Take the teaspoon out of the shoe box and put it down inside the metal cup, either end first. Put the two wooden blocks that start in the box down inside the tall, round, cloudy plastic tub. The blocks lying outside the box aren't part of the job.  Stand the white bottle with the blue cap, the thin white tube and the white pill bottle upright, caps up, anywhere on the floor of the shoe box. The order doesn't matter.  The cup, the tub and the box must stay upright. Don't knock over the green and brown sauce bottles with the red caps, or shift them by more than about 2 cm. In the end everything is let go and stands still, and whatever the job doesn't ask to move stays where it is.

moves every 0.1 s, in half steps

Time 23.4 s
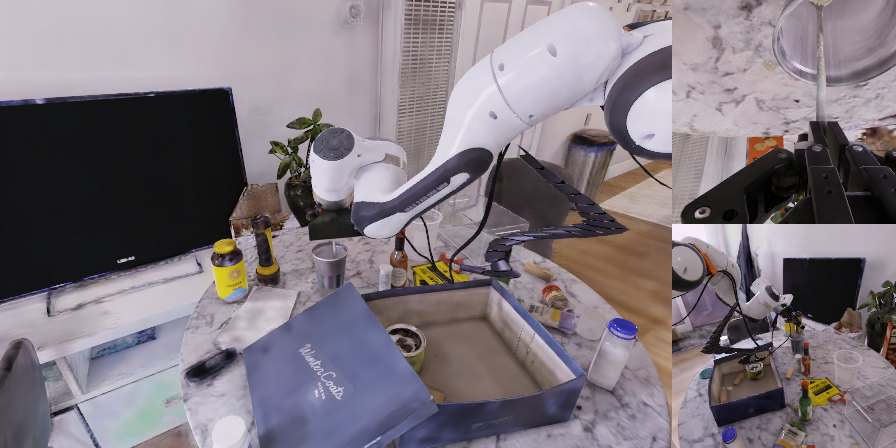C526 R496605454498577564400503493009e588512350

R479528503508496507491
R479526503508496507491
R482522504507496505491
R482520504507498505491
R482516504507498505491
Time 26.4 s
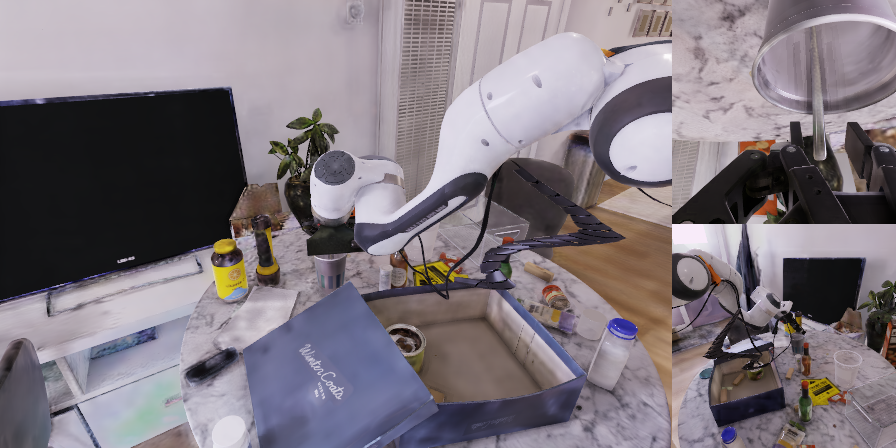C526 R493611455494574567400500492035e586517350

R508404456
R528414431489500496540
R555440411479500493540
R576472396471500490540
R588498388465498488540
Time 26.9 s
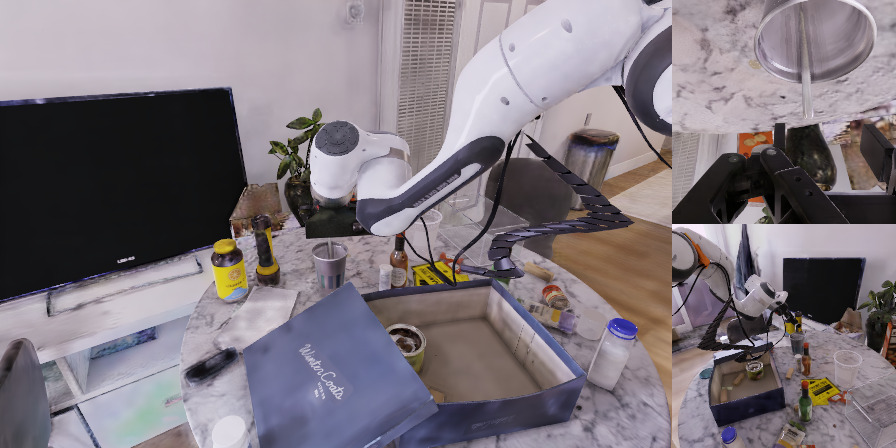C526 R494600447493577563400499491060e589504347

R591512385462496490533
R590518383460496491524
R573512404468496493515
R572510405468496493506
R570510401466494494500
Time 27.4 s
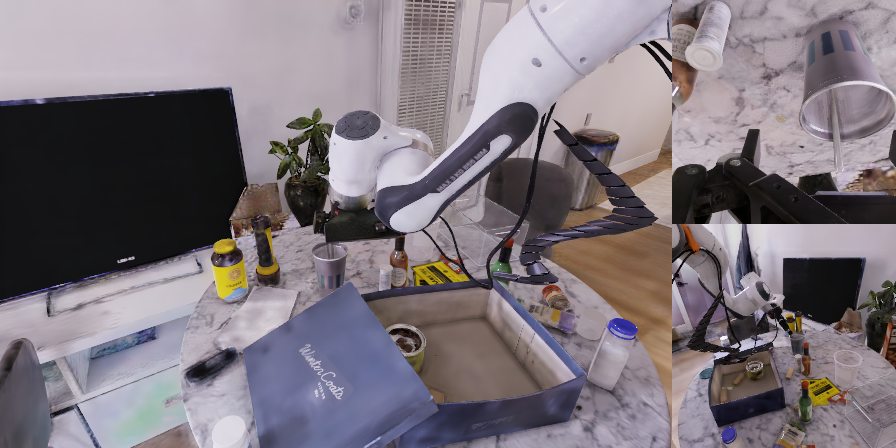C526 R505604433496587549400501491088e595493346

R575512394464494495500
R564506413471494496500
R566504412471494496500
R567506405469494495500
R572508396465494497500
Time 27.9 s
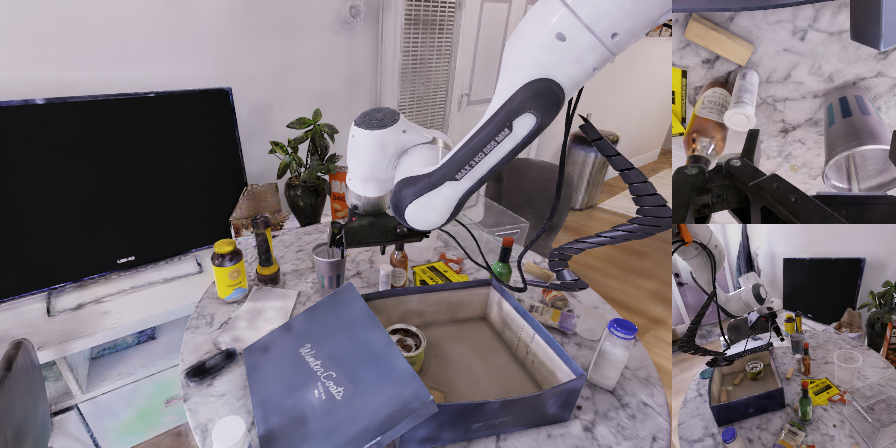C526 R513609420498594534401501489088e601486346

R561502415471496496500
R564502413471496496500
R567504409469494495500
R575508399466494494500
R565500415473496495500
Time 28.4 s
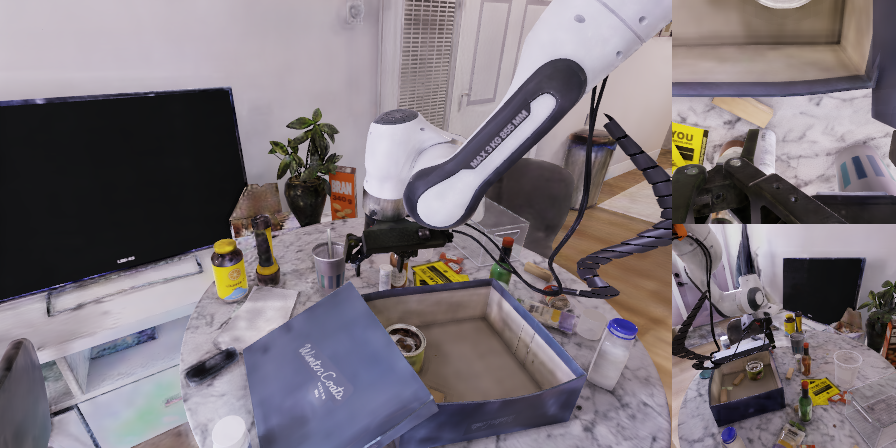C526 R521613408498598518401501487088e606482347

R567500414473496495500
R569502409471494494500
R576506401468494493500
R564502417473496495500
R564502417473496495500
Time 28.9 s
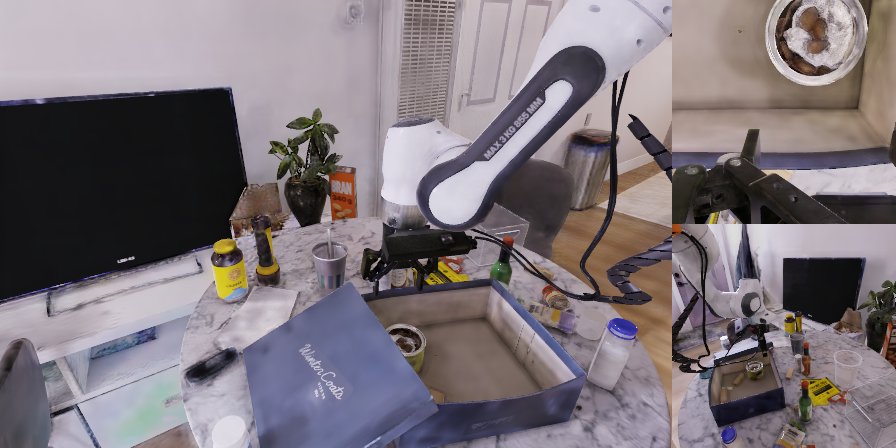C526 R530617396500600503401500486088e611479348

R567504414471494494500
R573508404468494493500
R562502421475496494500
R562504421473496495500
R563506416471496496500
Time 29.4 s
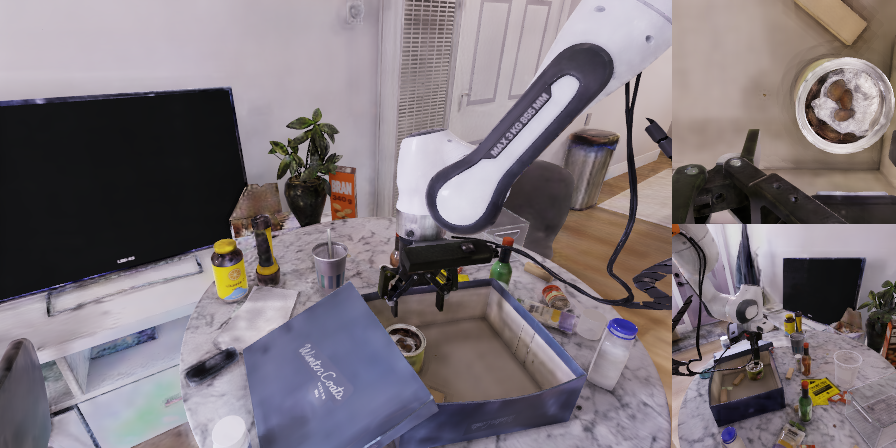C526 R538621384503599487401501484088e613478349

R570510406469494495500
R559504425475494494500
R559506425473496495500
R559510420471496496500
R563516411469496495500
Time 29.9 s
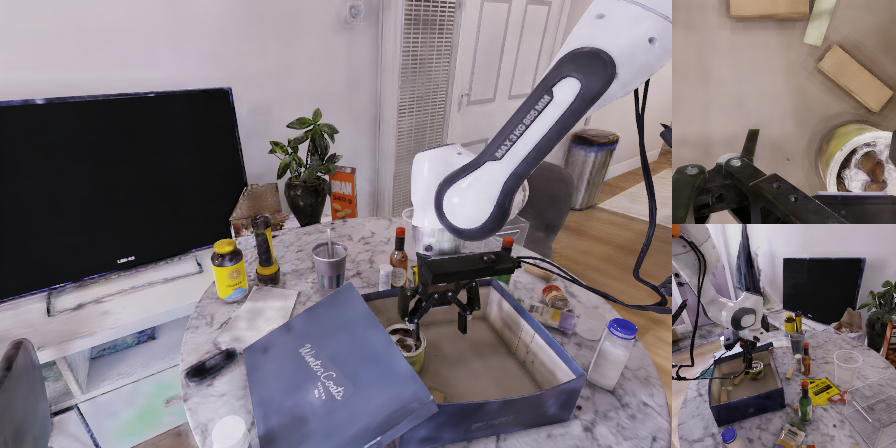C526 R547626372506596472402501482088e615477351

R553514427474496497500
R547516432476496496500
R541514438477496498500
R537512440477498498500
R535510443479498499500
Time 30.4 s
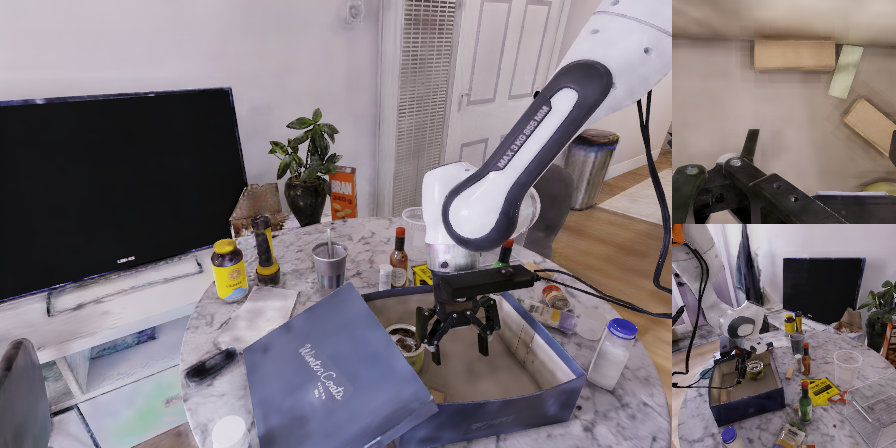C526 R554630363509592461402501480088e616479354

R531508449481498498500
R527504456484498499500
R520498464487498500500
R517496467487500500500
R517494467487500500500
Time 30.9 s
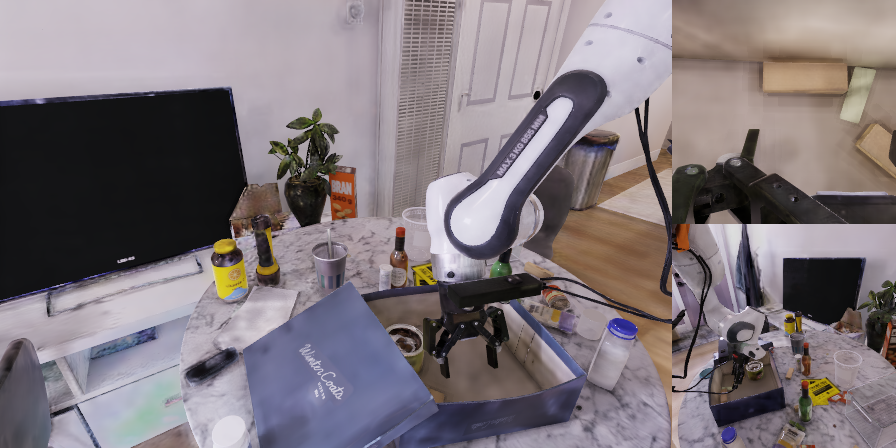C526 R557633359510589456402501480088e616480356

R519496466487500500500
R519496466487498500500
R520496468488498499500
R515494472489500501500
R513492476491500500500
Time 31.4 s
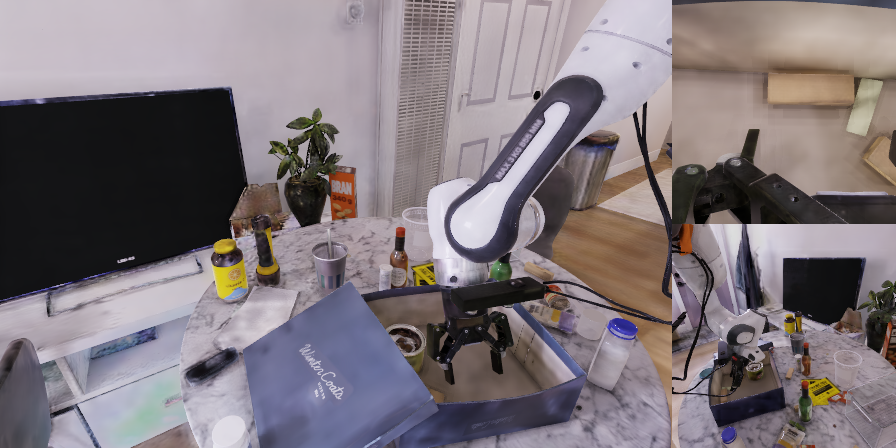C526 R558634357511588454402501479088e616481357

R511488477492500502500
R510488480492500502500
R510488480494500501500
R510488480494500501500
R509488482
R508488489
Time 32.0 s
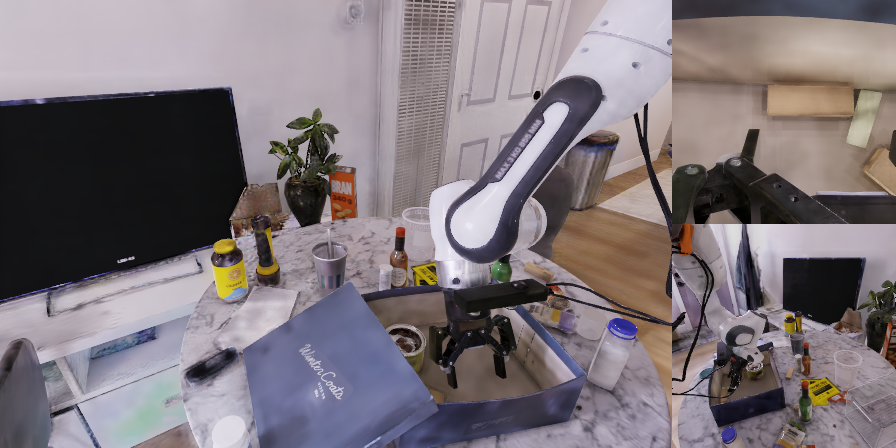C526 R559634355510586451402500480088e616481357

R506490495
R506490499
R503492501
R503494501
hold
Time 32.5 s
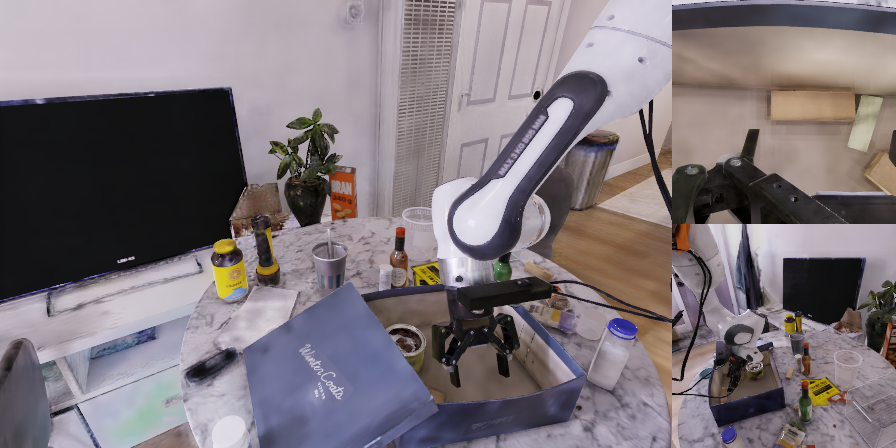C526 R560633354510586451402500479088e617480356

hold
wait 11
R498512496
R500522491
R503542479
R504558471
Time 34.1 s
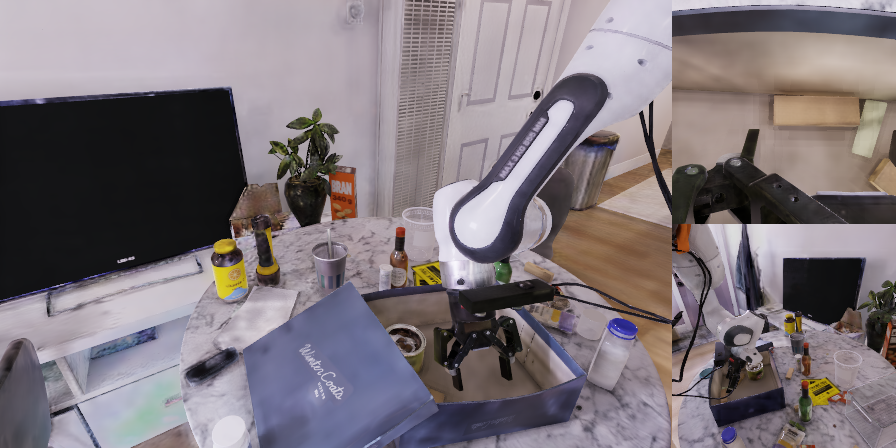C526 R561634353511586450402500479088e617481357

R501564470
R500562473
R499554480
R498546487
R499538494
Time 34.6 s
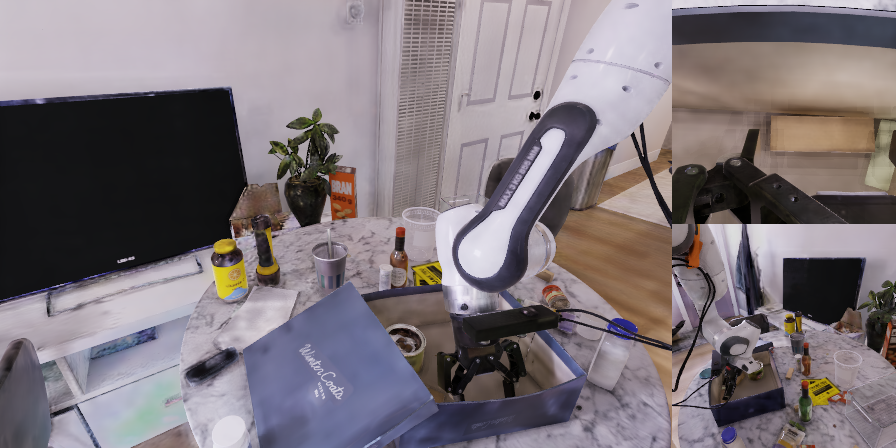C526 R561643347511585449402500479088e613486359

R498532496
R498528496
R498528496
R497524499
R498520501
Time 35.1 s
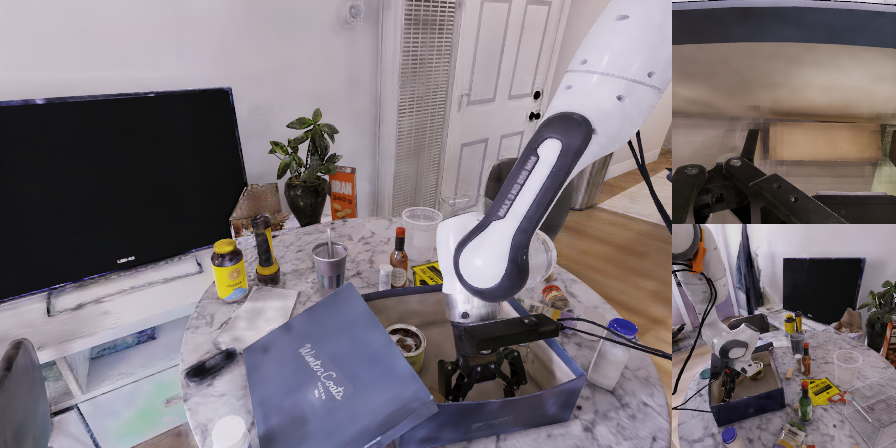C526 R562645346511585449402500479088e612488360

R497516504
R498514505
R498514505
R498514505
R499512503503498501460
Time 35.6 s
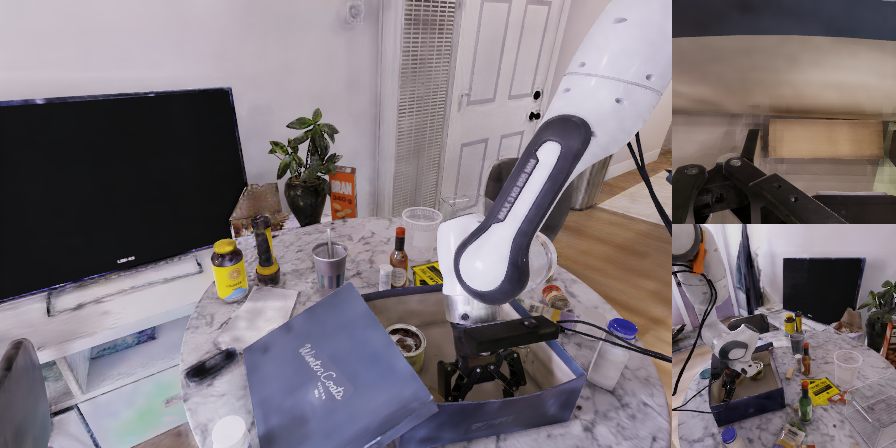C526 R561646346510586450402500479087e612488360

R498508501502498499460
R498504501500498500460
R499502503500498500460
R499502503500498500460
R499502503500498500460
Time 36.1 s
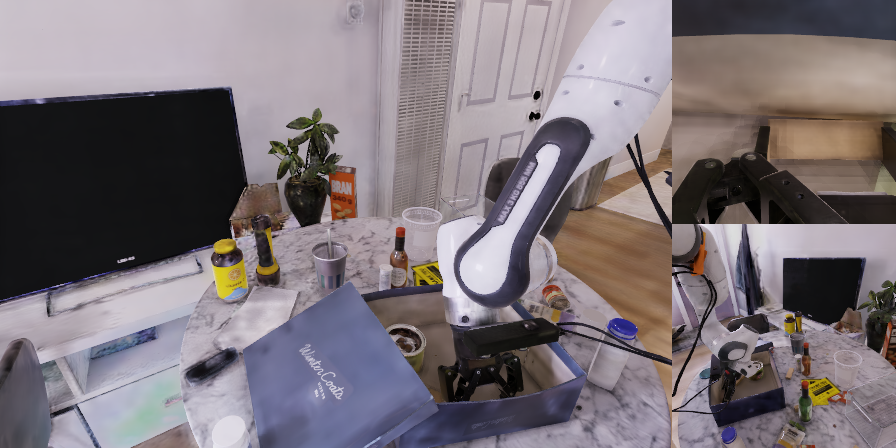C526 R562647346511586450402500479075e611488360

R499502503500498500460
hold
hold
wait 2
R497490508
R497478512
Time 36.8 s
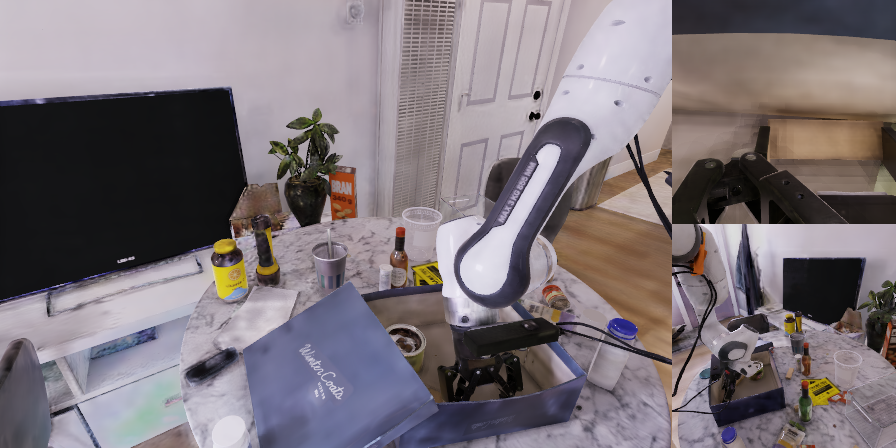C526 R561647346511586451402500478075e611488360

R503468530500510500490
R513458545499520498490
R530460557499534498490
R540462563496546497490
R546468558496550497490
